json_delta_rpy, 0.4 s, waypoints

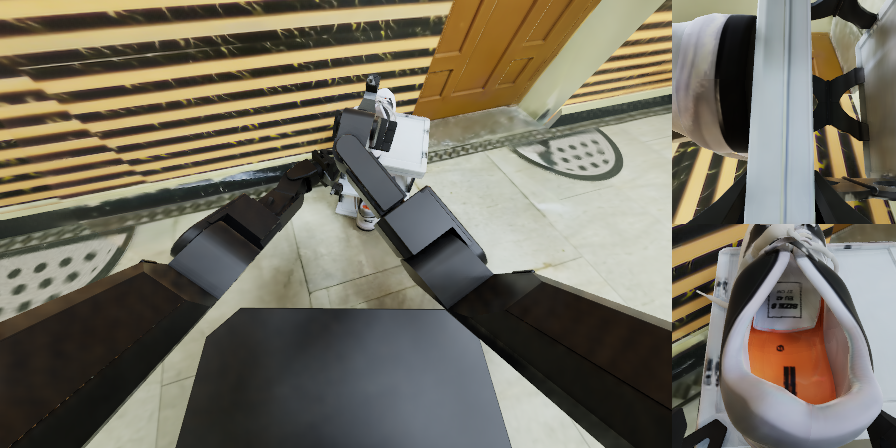R 712 -56 416, 75 -23 -62, -30 -96 -1, 98. L 731 0 313, 60 -80 1, 0 -1 -100, 32. Base. Camera 218 26 776, 51 -1 -86, 0 -100 2

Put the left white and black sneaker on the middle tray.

{"right": {"position": {"x": 34.0, "y": -13.9, "z": -2.3}, "rotation": {"roll": -0.5, "pitch": 0.6, "yaw": -0.4}, "grip": 0.97}, "left": {"grip": 0.00}}
